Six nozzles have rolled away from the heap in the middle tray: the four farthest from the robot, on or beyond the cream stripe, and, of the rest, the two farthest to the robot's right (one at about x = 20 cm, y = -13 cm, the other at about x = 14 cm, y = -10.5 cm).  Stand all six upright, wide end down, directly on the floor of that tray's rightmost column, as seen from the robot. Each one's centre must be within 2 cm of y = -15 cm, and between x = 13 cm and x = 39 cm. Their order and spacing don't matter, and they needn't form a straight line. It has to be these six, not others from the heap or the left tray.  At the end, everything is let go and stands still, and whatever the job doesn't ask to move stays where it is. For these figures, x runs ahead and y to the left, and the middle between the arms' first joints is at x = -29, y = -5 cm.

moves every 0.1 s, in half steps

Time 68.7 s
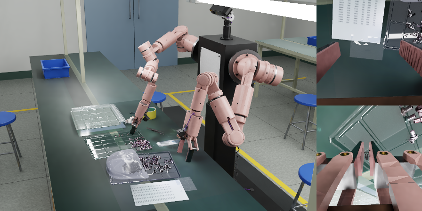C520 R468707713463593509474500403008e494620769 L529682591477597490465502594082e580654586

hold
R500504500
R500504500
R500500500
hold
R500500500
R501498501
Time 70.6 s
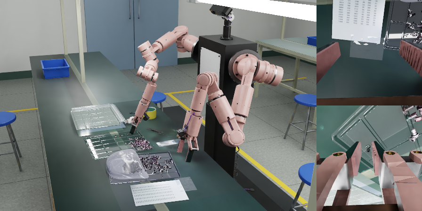C520 R468705714464593510474500403016e493620770 L529682591477597490465502594082e580654586

R495466479484516485500
R494476463471530472500
R489488445457548456500
R484498432445560445500
R480498428442564442500
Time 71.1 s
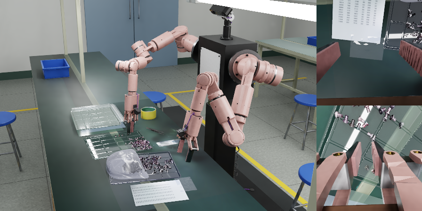C520 R467700701494599484441484421016e485619777 L529682591477597490465502594082e580654586

R480500428442562442500
R482504433442562442500
R483508440446558443500
R488514458462542458500
R494516475477526475500
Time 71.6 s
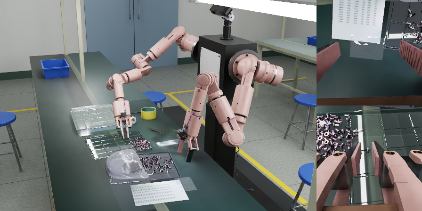C520 R462701683518572433404498472016e484639792 L529682591477597490465502594082e580654586

R498510487488512489500
R500506497
R500508500
R500508500
R500504500
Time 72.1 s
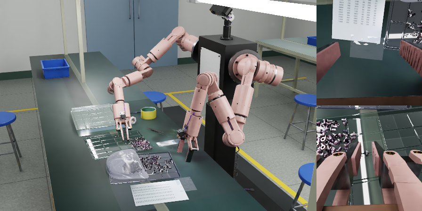C520 R462703682518569430403500475016e485641792 L529682591477597490465502594082e580654586

hold
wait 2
R499502499
R500504497
R500504497
R500504497
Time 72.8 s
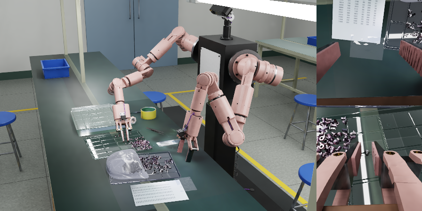C520 R463704681518569430403500475016e486641792 L529682591477597490465502594082e580654586

hold
R500504500
R500504500
R501506499
R499504499
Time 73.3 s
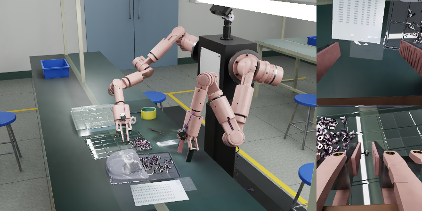C520 R463705681518569430403500475016e486641791 L529682591477597490465502594082e580654586

R500504500
R500506500
R500506500
hold
R500504500
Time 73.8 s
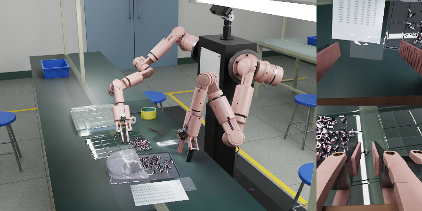C520 R463706681518569430403500475016e486641791 L529682591477597490465502594082e580654586

hold
R500504500
R500504500
R499504499
R499504499
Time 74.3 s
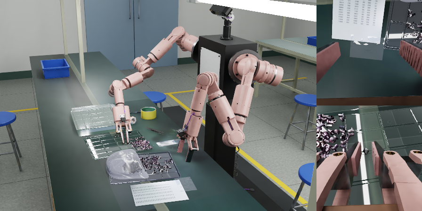C520 R462706681518569430403500475016e486641790 L529682591477597490465502594082e580654586

R500504500
R500500500
R500500500
hold
hold
R500500500500500500484
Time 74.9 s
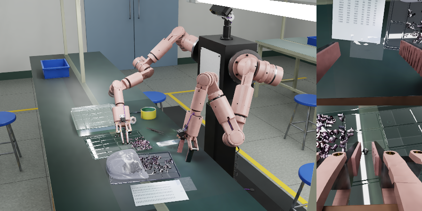C520 R462707681518569430403500475012e486641790 L529682591477597490465502594082e580654586

R500500500500500500484
R500500500500500500494
hold
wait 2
R500496500
R500490500
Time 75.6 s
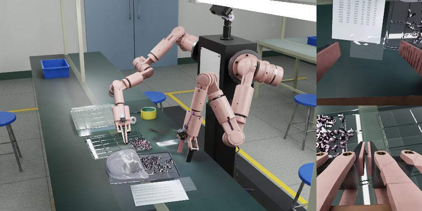C520 R462706681518569430403500475004e486641791 L529682591477597490465502594082e580654586

R500482500
R500476500
R503476517510498504497
R509476534520494508497
R520482566543488516497
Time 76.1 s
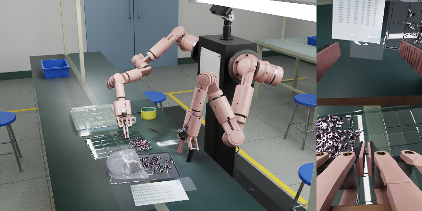C520 R465701687518578441404501472004e483638792 L529682591477597490465502594082e580654586

R526490594561484523497
R525500598563482527498
R531510598564480525497
R521516567546486519498
R515518539527492512498
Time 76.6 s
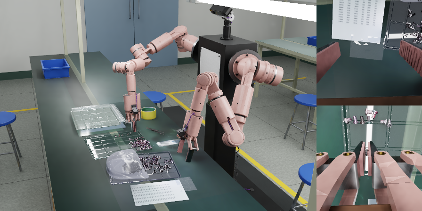C520 R472703710504599490409499458004e483624782 L529682591477597490465502594082e580654586

R509518520513496504498
R503512503
R500506500
hold
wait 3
R500504500
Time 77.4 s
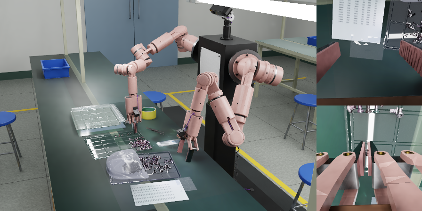C520 R472706712503600494410500457004e484624780 L529682591477597490465502594082e580654586

R500506500
R500504500
R500504500
hold
R500502500
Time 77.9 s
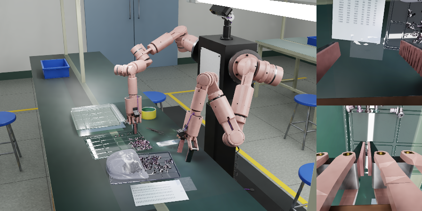C520 R472707712503600494410500457004e484624780 L529682591477597490465502594082e580654586

R500504500
R500504500
R500504500
hold
hold
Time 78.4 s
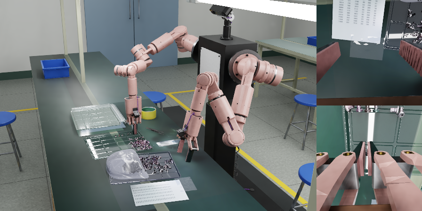C520 R472707712503600494410500457004e485624780 L529682591477597490465502594082e580654586

hold
R500498500
R500496503
R500496503
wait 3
R500500500500500500514
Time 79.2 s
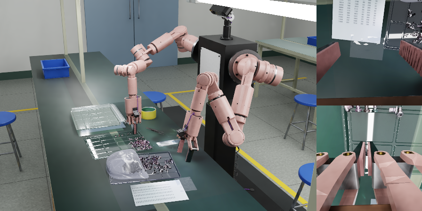C520 R472707712503600493410500457004e484624780 L529682591477597490465502594082e580654586

R500500500500500500514
R500500500500500500511
hold
hold
hold
R500494500
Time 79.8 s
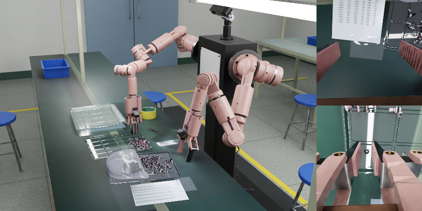C520 R472707712503600493410500457016e484624780 L529682591477597490465502594082e580654586

R500490500
R500482500
R500476500
R497468500
R497460500499502499500
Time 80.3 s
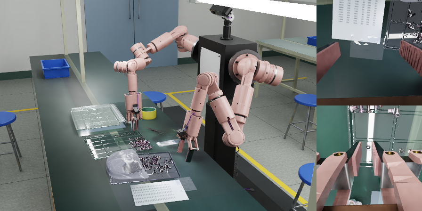C520 R472701713504600494410501457016e482624784 L529682591477597490465502594082e580654586

R483468515484516496500
R470478529472530495500
R454490548460542492500
R442498558449552490500
R455506553463540492500
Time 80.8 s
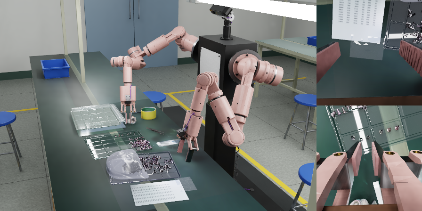C520 R462696721502591460400498491016e474635814 L529682591477597490465502594082e580654586

R468512545481526493500
R488502516490512496500
R495504509
hold
hold
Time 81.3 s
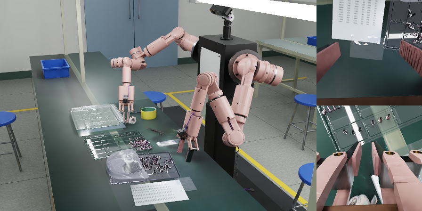C520 R459696725500589453400500500016e474639824 L529682591477597490465502594082e580654586

hold
hold
hold
hold
hold
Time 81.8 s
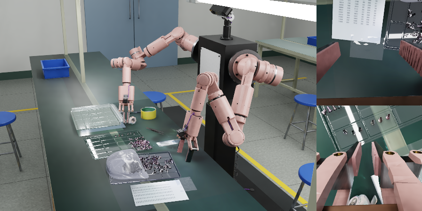C520 R459696725500589453400500500016e474639824 L529682591477597490465502594082e580654586

hold
hold
hold
hold
hold
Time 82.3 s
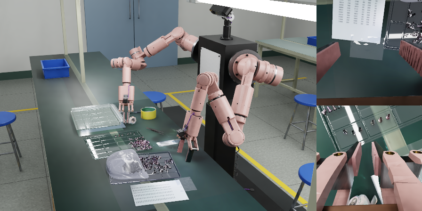C520 R459696725500589453400500500016e474639824 L529682591477597490465502594082e580654586

done
